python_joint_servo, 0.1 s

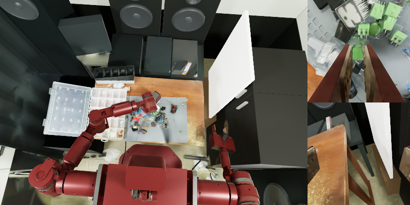R joints 61 -77 -74 -117 39 24 -1, 336 -413 108, 93 0 -37, -12 -94 -32, 74. L joints 18 108 2 -48 -72 73 57, 470 4 44, 10 -11 -99, -81 56 -15, 9. Camera 69 -12 1311, 32 1 -95, 7 -100 1
right.servo_j([1.057, -1.337, -1.285, -2.046, 0.673, 0.419, -0.011])
right.gripper.move(0.074)
left.servo_j([0.307, 1.885, 0.034, -0.837, -1.256, 1.281, 0.993])
left.gripper.move(0.009)

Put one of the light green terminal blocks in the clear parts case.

left.servo_j([0.271, 1.773, -0.026, -1.043, -1.246, 1.395, 0.803])
left.gripper.move(0.000)
